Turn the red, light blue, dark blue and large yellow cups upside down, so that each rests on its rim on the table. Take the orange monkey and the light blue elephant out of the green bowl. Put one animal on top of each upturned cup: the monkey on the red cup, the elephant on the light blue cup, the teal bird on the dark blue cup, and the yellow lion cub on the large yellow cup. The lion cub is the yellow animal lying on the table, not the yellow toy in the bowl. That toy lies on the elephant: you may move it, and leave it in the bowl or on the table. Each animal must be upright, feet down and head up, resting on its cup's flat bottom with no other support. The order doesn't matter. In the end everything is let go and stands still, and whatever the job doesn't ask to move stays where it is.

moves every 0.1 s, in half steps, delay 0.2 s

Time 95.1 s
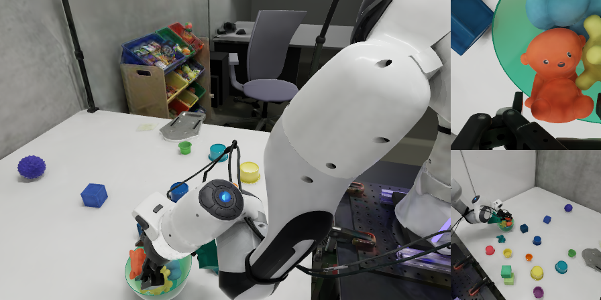C534 R448647348444580524516538409071e555519319

R494498503501500501460
R499496501501500501460
R501496501501500501460
R501496501501500501460
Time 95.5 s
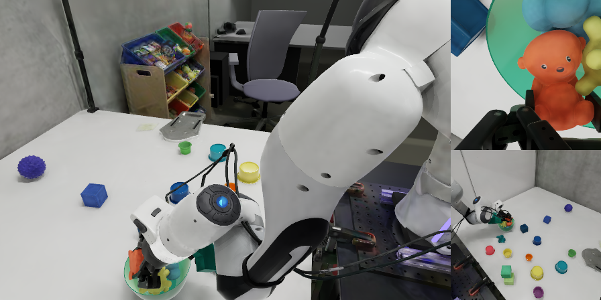C534 R447649348444579524515538409053e554522318

R501496501501500501460
R501496501
R503496500
R503498500
R504498499
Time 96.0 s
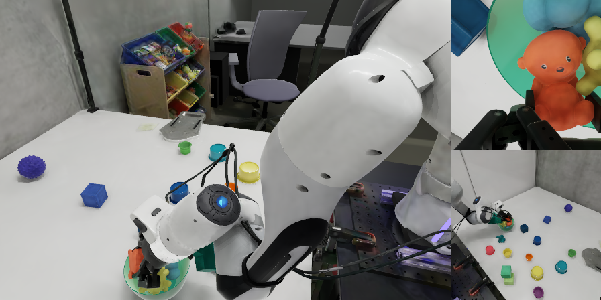C534 R447649348444579524515539409053e554522318

R510478505
R515458511
R519428512500500497490
R525404509
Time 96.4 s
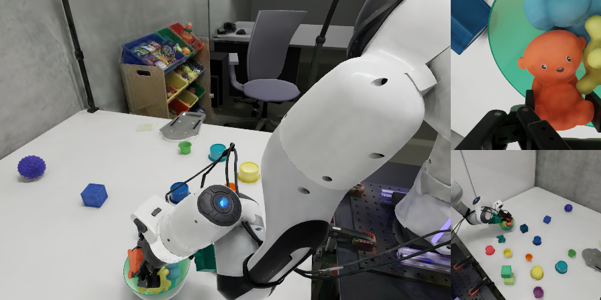C534 R447648349443578525514540409053e555521318

R556378505511494471490
R592366502523488449490
R633368500534482428490
R663378494536476418490e632350501
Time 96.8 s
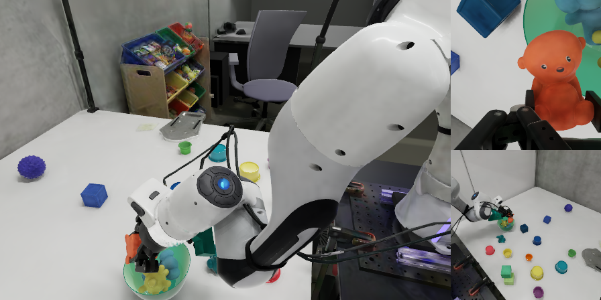C534 R447636352445578529517544412053e560514317

R693416496530470415490
R709452500526466416490
R713484507527466418490
R709496511532466419490
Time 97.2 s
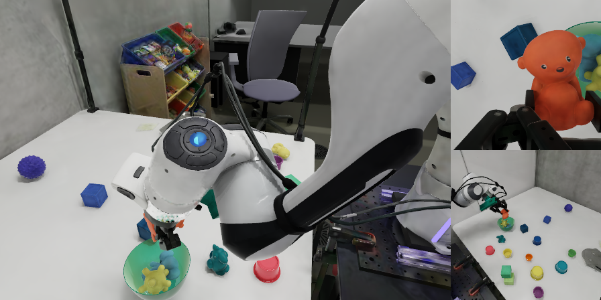C534 R465619352471586542542551425053e576496314

R696502509541468421490
R685500506551470423490
R668520505560472423490e526528457
R651538507564476425490e504566436
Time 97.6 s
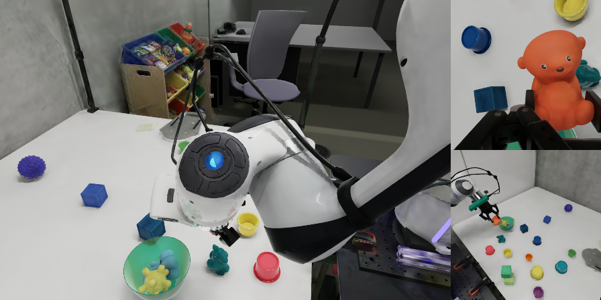C534 R493618354496581558570544443053e587490313

R631580512568482423490
R613610516572488422490
R583630516567492428490
R562640514558496436490
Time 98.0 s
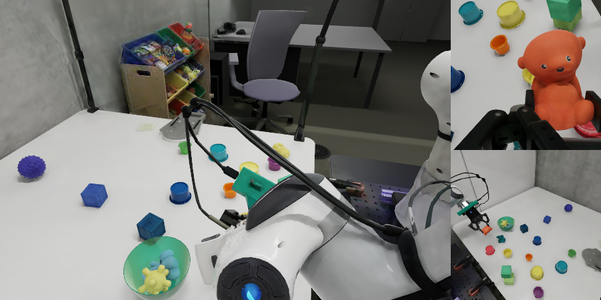C534 R517623354513558581588531464053e590498305

R538626509539500453490e434680461
R523606501521504467490e441636486
R512564492507508478490
R508528485499510484490
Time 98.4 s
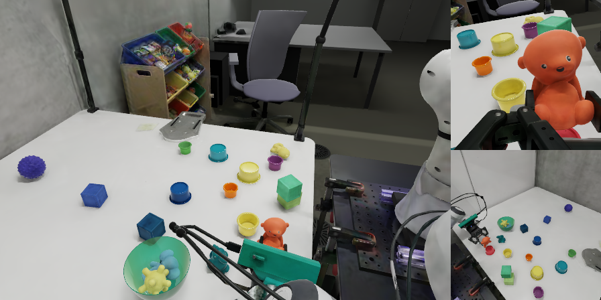C534 R527642357518527595596517477053e584524293

R509504481496512487490
R516496479495512486490
R521496481495512486490
R523498484495512486490
